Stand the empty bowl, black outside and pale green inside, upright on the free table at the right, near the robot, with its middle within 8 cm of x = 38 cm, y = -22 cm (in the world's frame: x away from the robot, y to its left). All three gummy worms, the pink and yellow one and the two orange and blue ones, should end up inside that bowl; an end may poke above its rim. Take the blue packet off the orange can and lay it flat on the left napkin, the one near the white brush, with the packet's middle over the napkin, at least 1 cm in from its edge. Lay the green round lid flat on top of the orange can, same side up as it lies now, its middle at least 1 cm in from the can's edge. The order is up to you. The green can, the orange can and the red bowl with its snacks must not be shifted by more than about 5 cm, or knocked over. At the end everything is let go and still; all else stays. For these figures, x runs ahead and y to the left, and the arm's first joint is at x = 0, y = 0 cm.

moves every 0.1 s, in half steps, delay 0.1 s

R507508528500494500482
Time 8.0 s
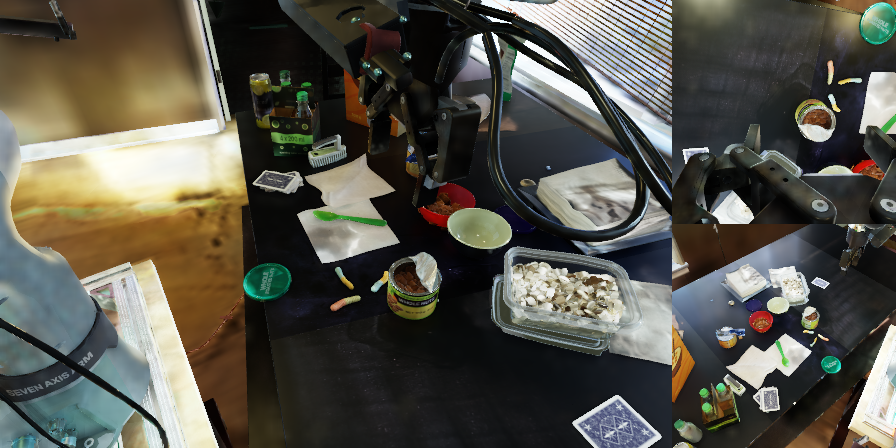C540 R514557336493600504461493592088e404462308

R515516555499490498482
R519520573499486498485
R525524588501484497494
R530526595502484499500
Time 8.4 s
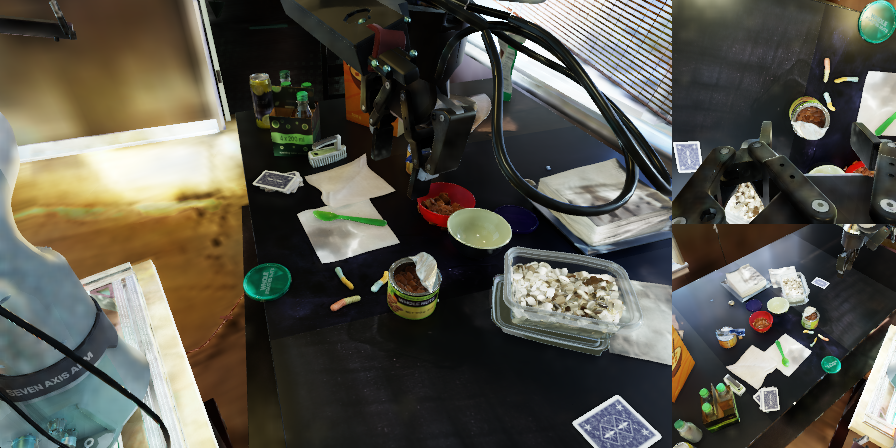C540 R515559344494600503455495589069e407462310

R534524597502484499500
R532514576502490499500
R535514577502488499500
R536514580502488499500
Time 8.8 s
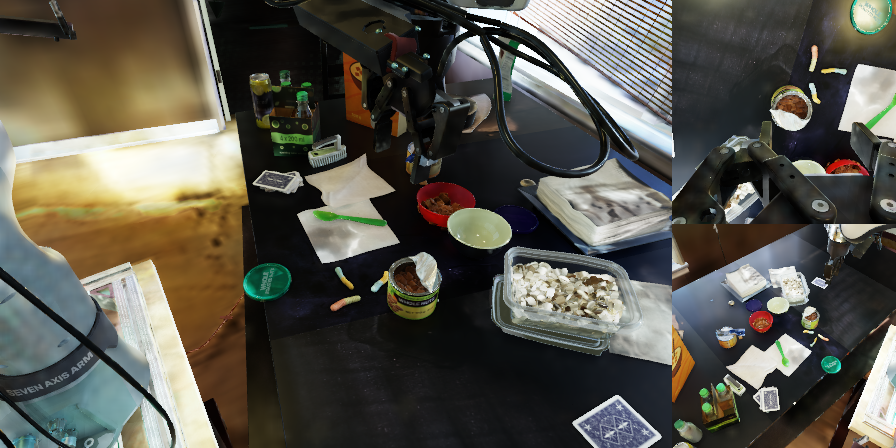C540 R518563356494600502449495586069e413461313

R538516593502486499500
R532512576502488499500
R534514579501486502500
R535516583503486501500
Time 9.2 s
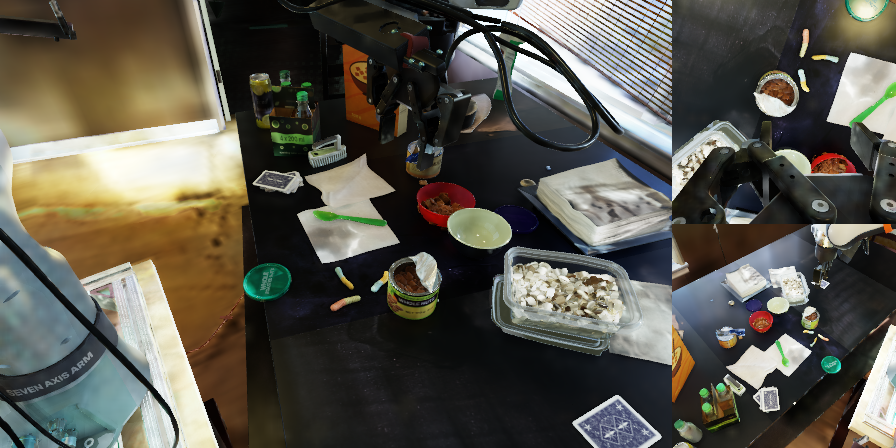C540 R520566365495600502444496583069e419461317

R539518595502484499500
R534514579502486499500
R533516582502484499500
R535516586503484501500
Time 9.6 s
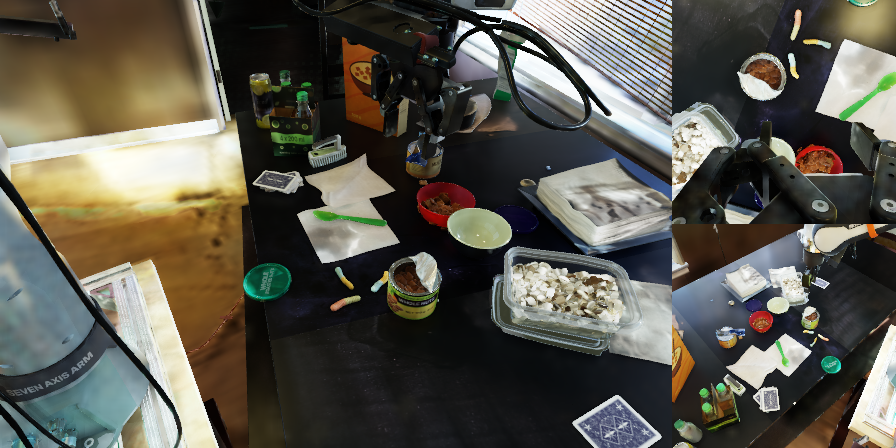C540 R523569376496600501439497579069e425462323

R537518595503482501500
R534514579503486501500
R535516583502486499500
R536518587504484498500
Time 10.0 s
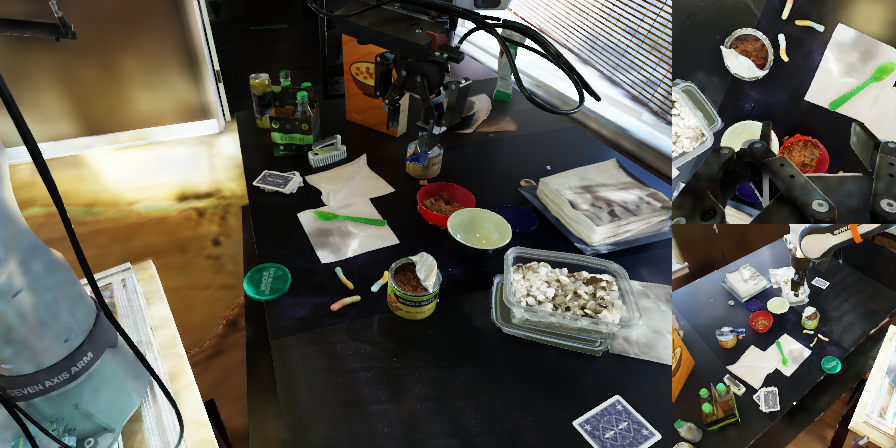C540 R526572387496600500433497574069e431463328

R538518597504482498500
R532514580503484501500
R534516584503484501500
R536518587503484501500
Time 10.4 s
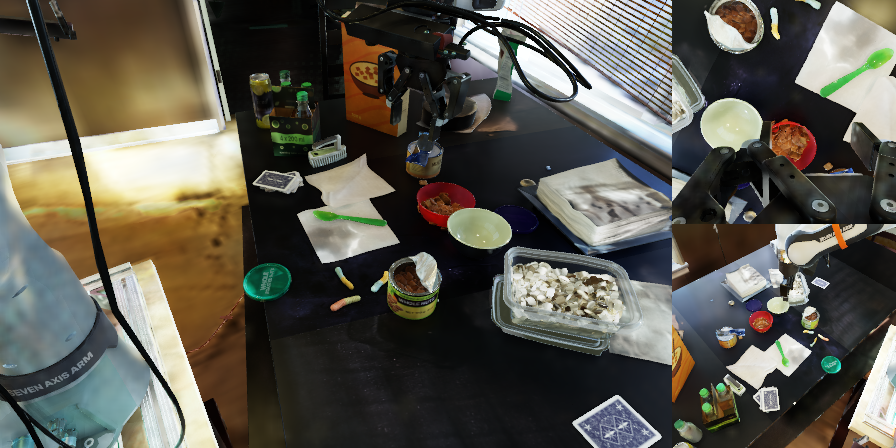C540 R529575398497600500428498569069e437466334

R538520597502482499500
R532516580502486499500
R534518584502484499500
R536518587502484499500
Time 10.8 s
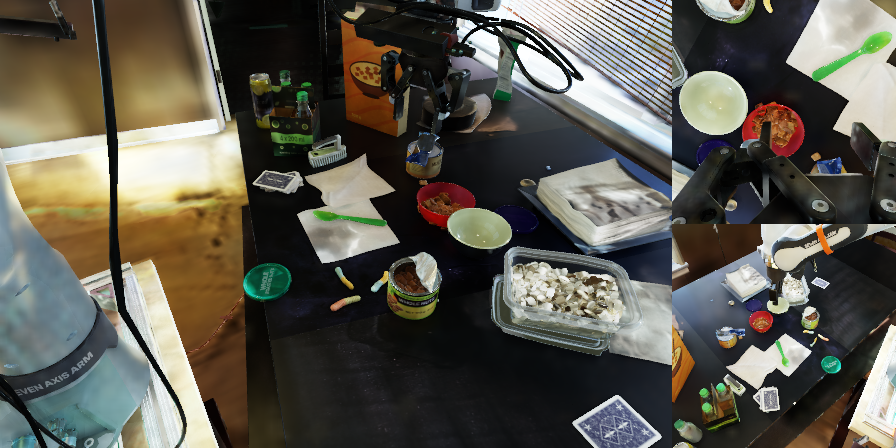C540 R532578409497600500424498564069e443469340

R540518596502482499500
R535514578502484499500
R535518581499484498500
R536518585499482498500
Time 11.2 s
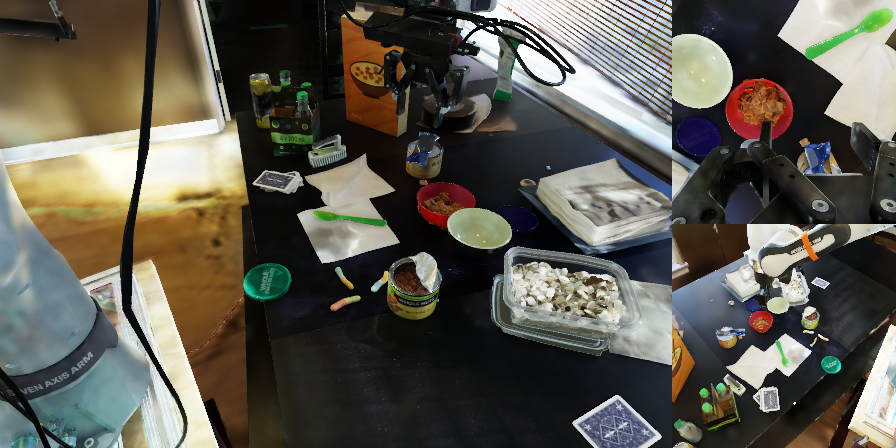C540 R535581420498600501419498559069e449474347

R538520593499480498500
R534514575497484499500
R534516575497484499500
R535518578496482500500
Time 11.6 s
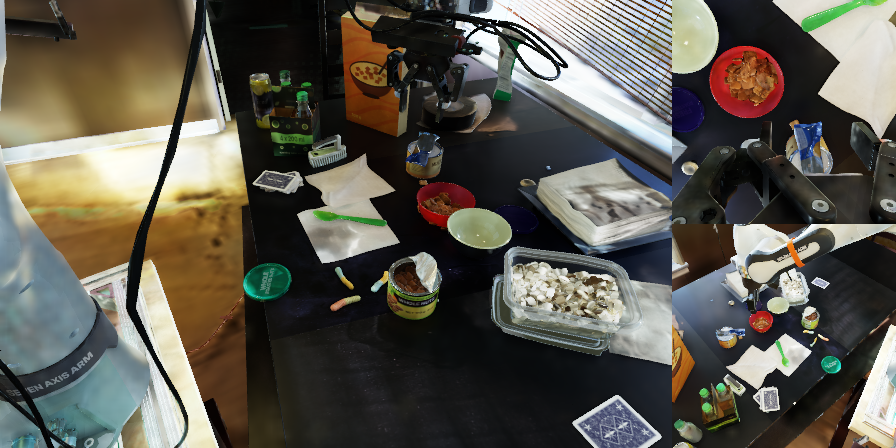C540 R538584432499600502415498553069e454479353

R536518589495480498500
R533514573496484500500
R533520578497482499500
R534524579497482499500
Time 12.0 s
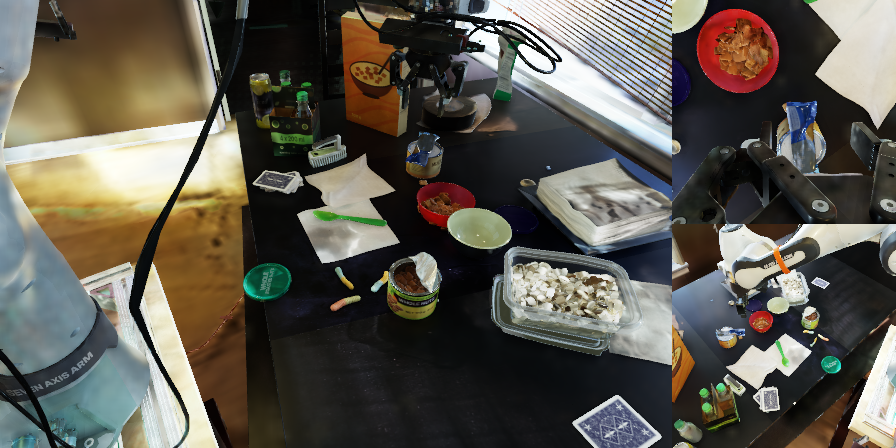C540 R541588444499600502411499546069e459488360

R537528586496480497500
R532522571495484498500
R531530565495488498500
R528534555497490499500
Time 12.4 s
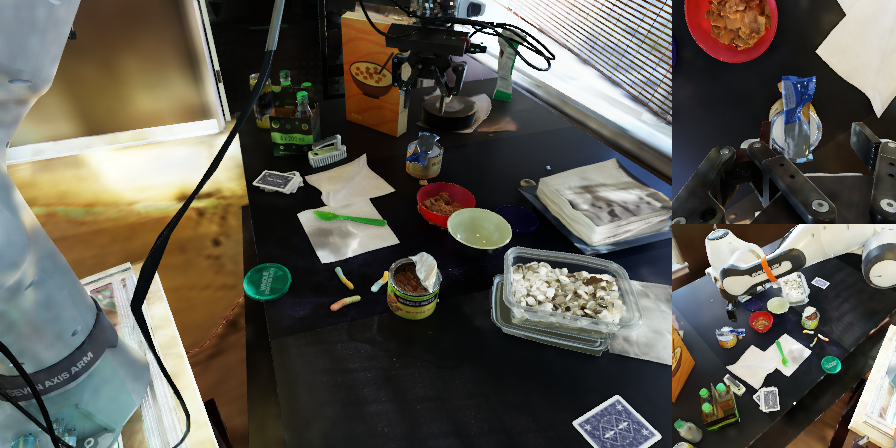C540 R543591453500600501409499541069e462496366

R528534551497492499500
R524530544497494499500
R522520534497494499500
R517516525
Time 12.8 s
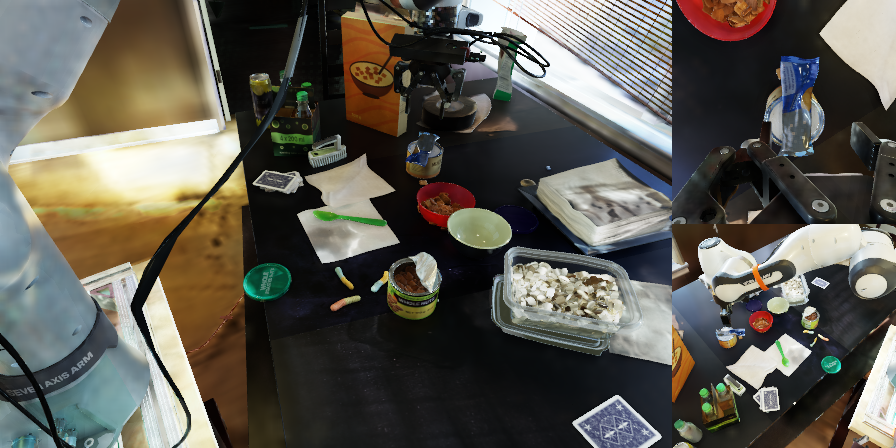C540 R545598460500600501408499539069e465505371

R515512517
R513512512
R509512509
R508512507
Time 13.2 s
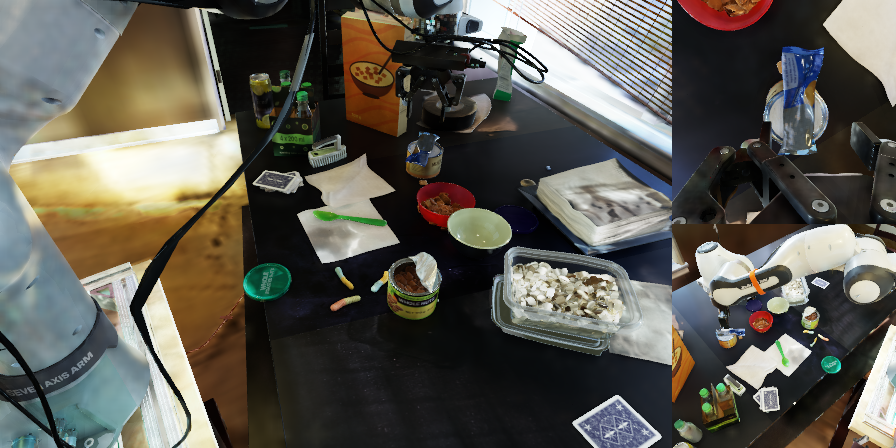C540 R546601461500600501408499539069e467509372

R508512507
R508512507
R509506509
R509500509
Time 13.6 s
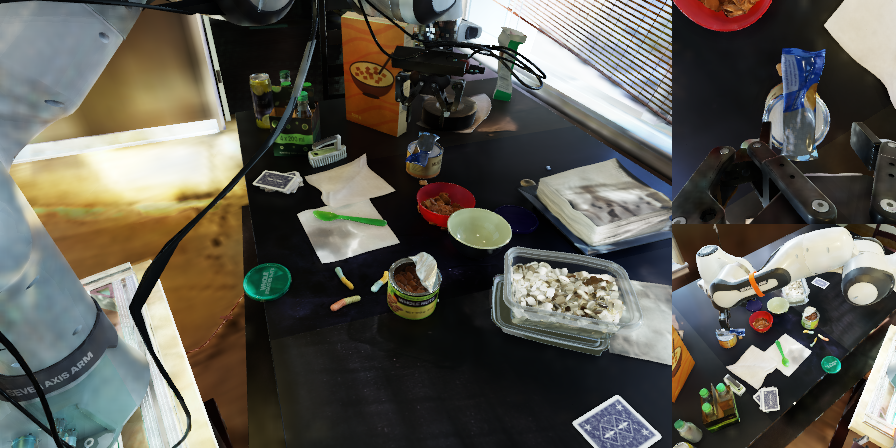C540 R546603461499600501408499539069e467510373

R509496509
R509494509
R509494509
R508494507
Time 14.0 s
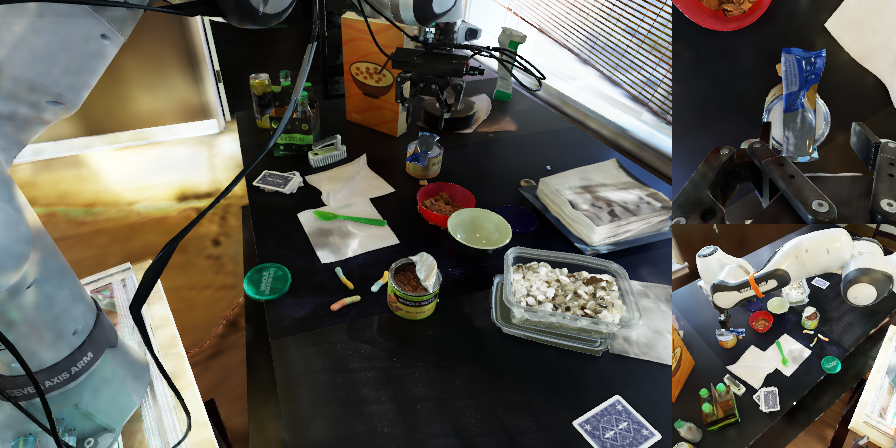C540 R546604461499600501408499538069e467511373

R505496506
R504498503
hold
hold
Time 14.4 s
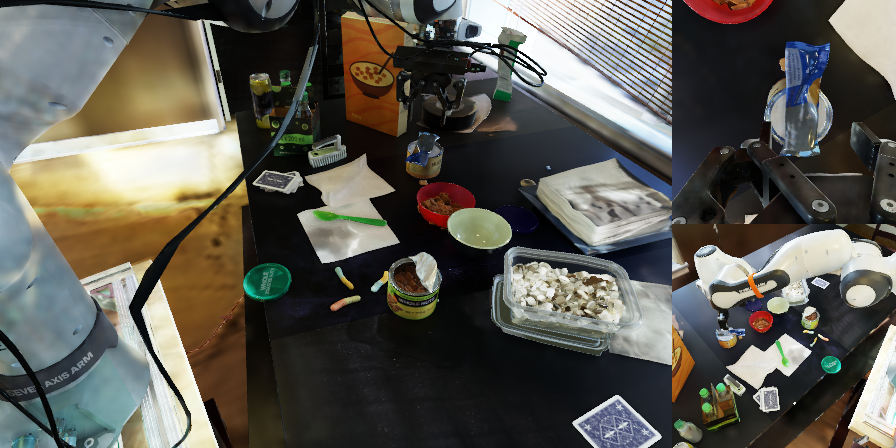C540 R547603462501600500407500537069e467512374

hold
hold
hold
hold
